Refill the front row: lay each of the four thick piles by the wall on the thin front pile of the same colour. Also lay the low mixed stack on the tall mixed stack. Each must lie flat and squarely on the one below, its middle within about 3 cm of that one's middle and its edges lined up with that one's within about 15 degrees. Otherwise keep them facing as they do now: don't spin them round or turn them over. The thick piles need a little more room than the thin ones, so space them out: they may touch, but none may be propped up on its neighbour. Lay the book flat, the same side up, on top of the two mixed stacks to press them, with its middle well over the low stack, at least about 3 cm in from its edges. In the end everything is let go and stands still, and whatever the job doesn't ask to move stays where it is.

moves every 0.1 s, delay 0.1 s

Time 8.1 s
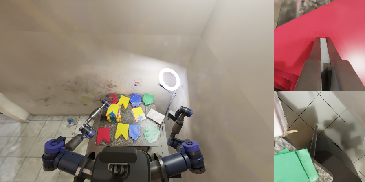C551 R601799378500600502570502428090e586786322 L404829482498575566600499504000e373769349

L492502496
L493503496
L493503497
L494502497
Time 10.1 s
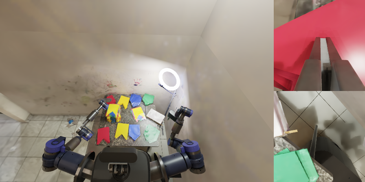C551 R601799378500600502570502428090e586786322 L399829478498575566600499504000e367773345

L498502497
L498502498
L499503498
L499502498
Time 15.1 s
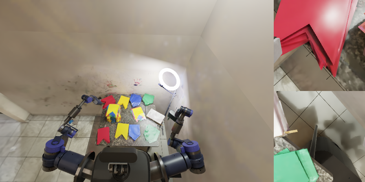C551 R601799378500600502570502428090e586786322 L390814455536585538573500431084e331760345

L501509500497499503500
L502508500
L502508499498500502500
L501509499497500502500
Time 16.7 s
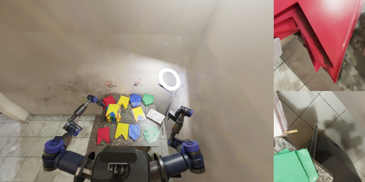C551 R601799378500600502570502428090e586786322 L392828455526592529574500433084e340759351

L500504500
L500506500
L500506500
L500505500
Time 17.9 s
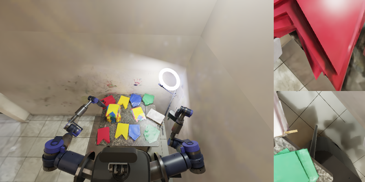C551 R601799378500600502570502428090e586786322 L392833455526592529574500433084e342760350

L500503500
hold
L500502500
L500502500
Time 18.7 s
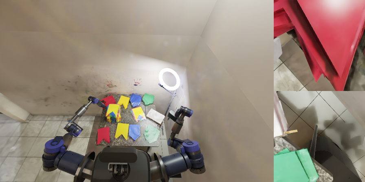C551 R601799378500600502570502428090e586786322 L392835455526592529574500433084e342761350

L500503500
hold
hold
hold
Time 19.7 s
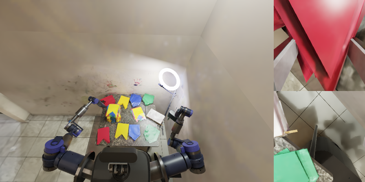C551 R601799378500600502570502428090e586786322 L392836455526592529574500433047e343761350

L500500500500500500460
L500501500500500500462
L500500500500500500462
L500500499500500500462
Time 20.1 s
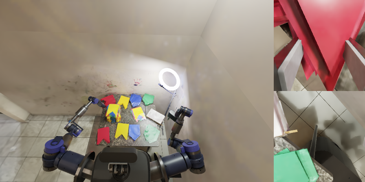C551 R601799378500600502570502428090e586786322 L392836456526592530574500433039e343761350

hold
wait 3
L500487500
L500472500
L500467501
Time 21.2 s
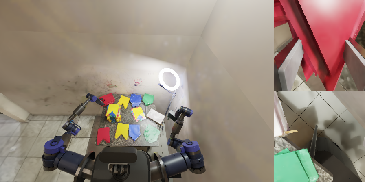C551 R601799378500600502570502428090e586786322 L390820454525593528576499435039e338757351

L480473501502488500490
L478476500502487500490
L477477500501487500490
L476478500501487500490
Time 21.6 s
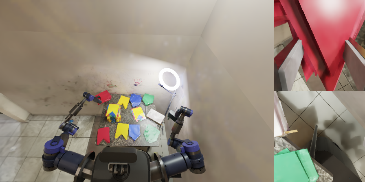C551 R601799378500600502570502428090e586786322 L380808454518592534588500452039e332755349

L475479499501487501490
L474479499501486501490
L474480500501485500490
L474480500502485500490
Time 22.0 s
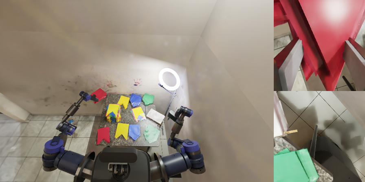C551 R601799378500600502570502428090e586786322 L371800454511592538595501470039e328754348

L474481499502485501490
L473481499501485501490
L473481500501485501490
L485488501501492501490
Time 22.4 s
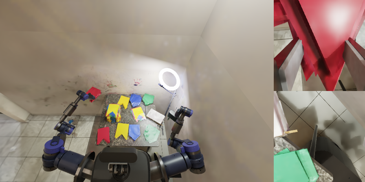C551 R601799378500600502570502428090e586786322 L357791453499591541600503497038e325752348

L497496501
hold
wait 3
L503505496500499500490e502504498
L512518485498497502490e507513494
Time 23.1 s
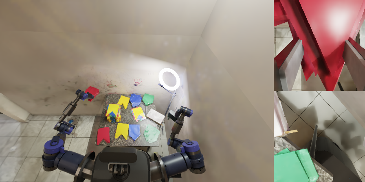C551 R601799378500600502570502428090e586786322 L356790453497591542600503499038e326754347

L521533470497495505490e514524489
L532545454497494507490e520536480
L538550441497492507490e525543472
L541548431499490505490e528546463
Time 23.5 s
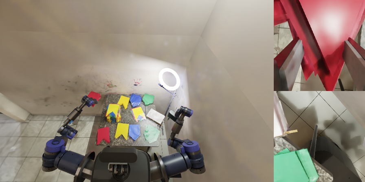C551 R601799378500600502570502428090e586786322 L368807435485592537599512510038e333766338

L541540424502487503490e529546454
L537531420503485501490e529543449
L532522421503484498490e528537446
L526514426504484496490e525530446
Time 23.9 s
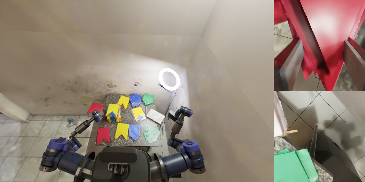C551 R601799378500600502570502428090e586786322 L382819406476590537595513529038e343782322

L519506437504485496490e521522452
L512503452502488496490e516515463
L506501471501493497490e510508477
L501501489e503503491
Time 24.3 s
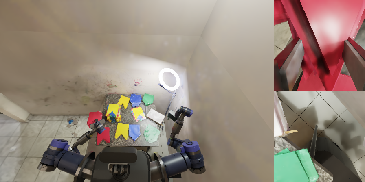C551 R601799378500600502570502428090e586786322 L389822381474590536587506549037e351791304

L500501498
hold
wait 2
L504500495
L508500491
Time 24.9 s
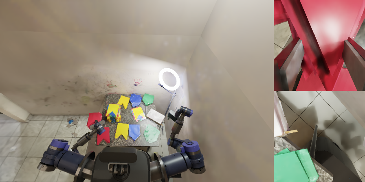C551 R601799378500600502570502428090e586786322 L390821380474589536586505550037e352791301

L507500491
L507500491
L508500490e511504491
L507500491e512504490
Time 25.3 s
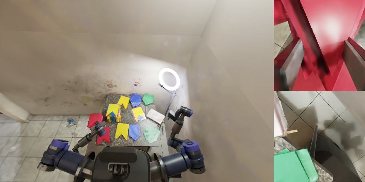C551 R601799378500600502570502428090e586786322 L392821377474589536586505550037e354792300

L507501491
L508501490
L507500491
L507500491
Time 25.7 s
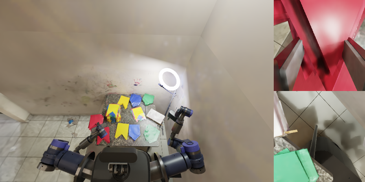C551 R601799378500600502570502428090e586786322 L396821372474589536587505550037e358794296

L508501490e511503489
L507501491e512503489
L507501491
L508500490
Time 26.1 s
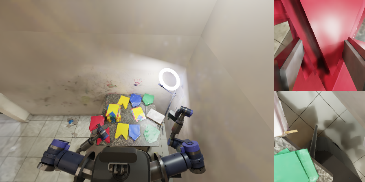C551 R601799378500600502570502428090e586786322 L399822369474589536586505550037e361794293

L508500491
L507501491
L508501490e511502488
L507501491e512502488
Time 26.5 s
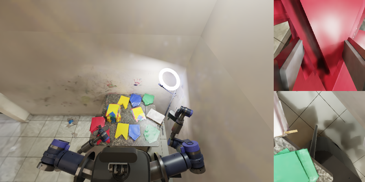C551 R601799378500600502570502428090e586786322 L402822365474589536586505550037e363795290

L508501490
L508501489
L507501491
L507501492
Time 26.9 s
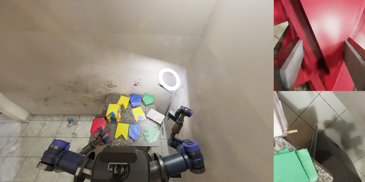C551 R601799378500600502570502428090e586786322 L405822360474589536586505550037e366795286

L508501490e510501489
L507501491e510501489
L507501491
L508501490
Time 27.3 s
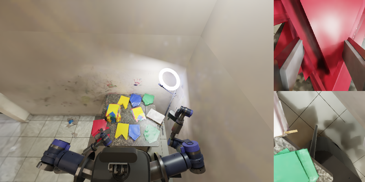C551 R601799378500600502570502428090e586786322 L408822356474589536586505550037e369796282

L507501491
L507502491
L508502490
L507502491
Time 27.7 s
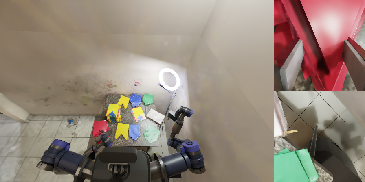C551 R601799378500600502570502428090e586786322 L411823353474589537586504550037e371795280

L507503491
L507503490
L506502491
L506503493
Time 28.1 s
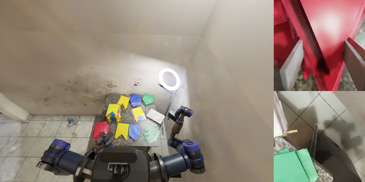C551 R601799378500600502570502428090e586786322 L414824349474590536586504550037e372795277

L506504493
L505503493
L504503494
L504504495
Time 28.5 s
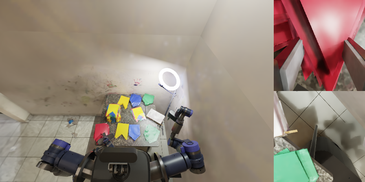C551 R601799378500600502570502428090e586786322 L416825346474590536586505550037e373795275

L503505496
L502505497
L502504497
L502504498
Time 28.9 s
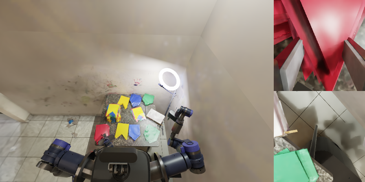C551 R601799378500600502570502428090e586786322 L417827344474590536586505550037e373795273

L501504498
L501502498501500499490
L500502499
L500503499e495500502
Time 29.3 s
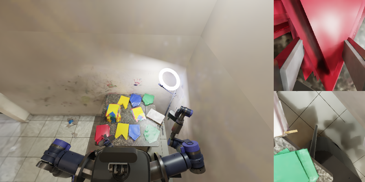C551 R601799378500600502570502428090e586786322 L418829343475590537586504550037e372795272

L500503499
L500503500500500499490
L500503500
L500502499
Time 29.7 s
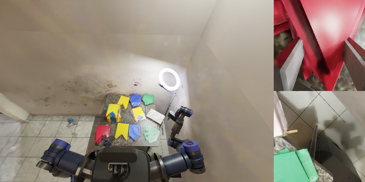C551 R601799378500600502570502428090e586786322 L418830343476590537586503550037e371795272

L500502499501500499490
L500503499
L499502499
L500502499
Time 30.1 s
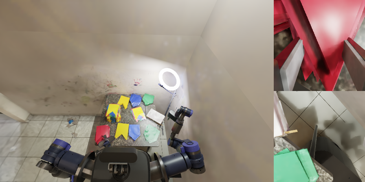C551 R601799378500600502570502428090e586786322 L418831342476590537586502551037e369795271

L500502499
L500502500501500499490
L500503500
L500503499
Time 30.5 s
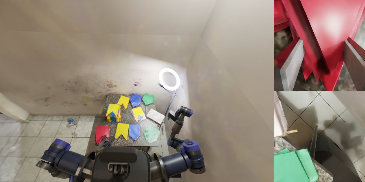C551 R601799378500600502570502428090e586786322 L418832342477590538586500551037e369795270

hold
hold
hold
hold
L500500500500500500522
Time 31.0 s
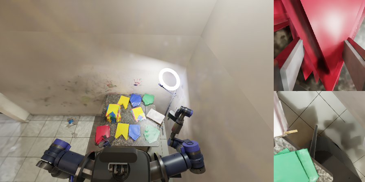C551 R601799378500600502570502428090e586786322 L418832342477590538586500551037e368795270

L500500500500500500522
L500500500500500500514
hold
hold
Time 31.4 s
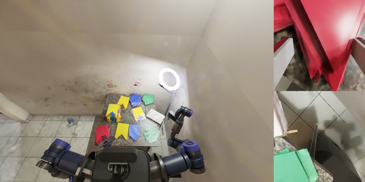C551 R601799378500600502570502428090e586786322 L418832342477589539586500551058e369795270

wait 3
L500484500
L500467500
L504466509
L509471517
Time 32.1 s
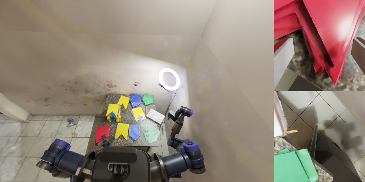C551 R601799378500600502570502428090e586786322 L418822343477589538586501551058e373795274

L512474523
L514476527
L509485517
L503495504e502500509
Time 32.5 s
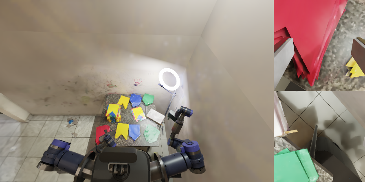C551 R601799378500600502570502428090e586786322 L423813352478589539586500551058e382795283

hold
hold
hold
hold
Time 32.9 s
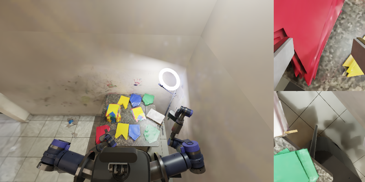C551 R601799378500600502570502428090e586786322 L423813352478590538586500551058e383795286

L508501505500502499500e501500505
L530502517502508499500e507498519
L558501530504515498500e515494537
L580501539504521498500e521489552
L591501544505523499500e526481563
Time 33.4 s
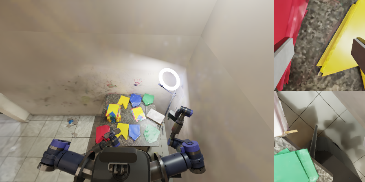C551 R601799378500600502570502428090e586786322 L446814363488588545595496531058e389791301

L594501545505523500500e529473568
L588500546504521502500e531464570
L577499548504517502500e530457566
L561496550503513502500e527454559
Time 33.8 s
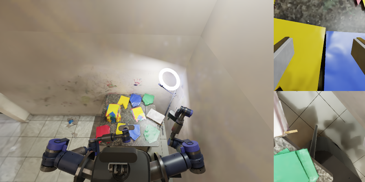C551 R601799378500600502570502428090e586786322 L481815379502586551600497502058e400780324

L545493549503509502500e524453550
L532490546503505501500e520457540
L520489538e515465528
L511492523e510478516
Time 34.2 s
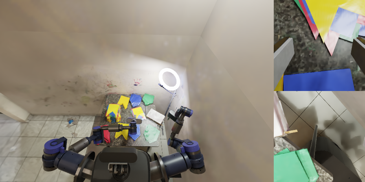C551 R601799378500600502570502428090e586786322 L499813398506584554600499490058e409763344

L504496509e504491506
L501498502
hold
hold
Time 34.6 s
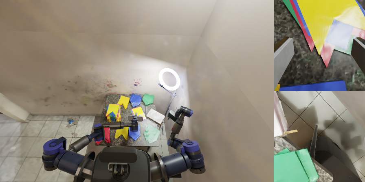C551 R601799378500600502570502428090e586786322 L501812402506584554599499490058e411758347

hold
L500504499499500501492
L500508499497500501492
L501509499496500500500
L501509499495500500500e501492507
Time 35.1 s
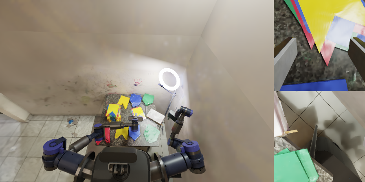C551 R601799378500600502570502428090e586786322 L501814402505585552600500490052e412758347

L501509499495500500500e501490508
L502507500496500500500
L501508501496500501500
L501508499496500501500
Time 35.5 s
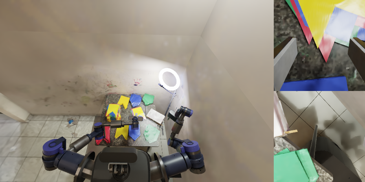C551 R601799378500600502570502428090e586786322 L502818401505589546600500490052e413755349

L501508499496500500500
L501509500496500500500e501491507
L501509500496499500500e502489508
L502507499496500500500
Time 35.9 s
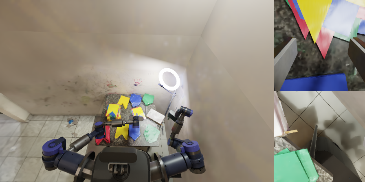C551 R601799378500600502570502428090e586786322 L503822400505592539599499490052e415753350

L501508500496500501500
L501509499496500501500
L502508499496500500500
L501508499496500500500e503491505
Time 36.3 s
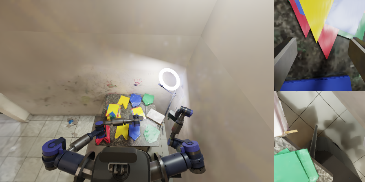C551 R601799378500600502570502428090e586786322 L503827401503594533600500491052e416751350

L501508499496500500500e503489506
L500507501496500500500
L500504501
L500504500499499500500
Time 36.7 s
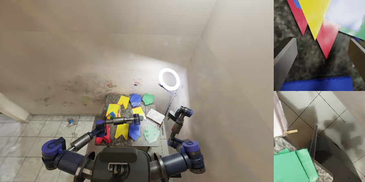C551 R601799378500600502570502428090e586786322 L503830401503596528600500491052e418748351

L501506499498500500500
L501505500e503493503
L500505500e502493504
L499504501499500500500
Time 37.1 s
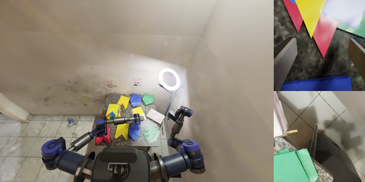C551 R601799378500600502570502428090e586786322 L504832399503596526599499490052e419747351

L500504500
L501504500
L500504500
L500503500e502494503
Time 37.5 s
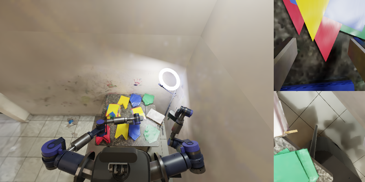C551 R601799378500600502570502428090e586786322 L503833401503597526600499491052e419747352

L500503500e502493504
L500502501
L500502501
L500502500
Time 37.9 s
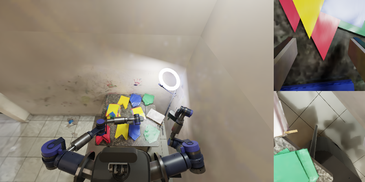C551 R601799378500600502570502428090e586786322 L504835400503597525599499490052e420746352

L500502500
L500502500
L500502500e502494503
L500502500e502493504
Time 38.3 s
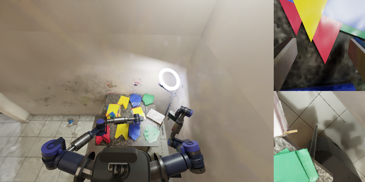C551 R601799378500600502570502428090e586786322 L504835400503597525600499490052e420745352

L499501501
L499502500
L500503500
L501503500
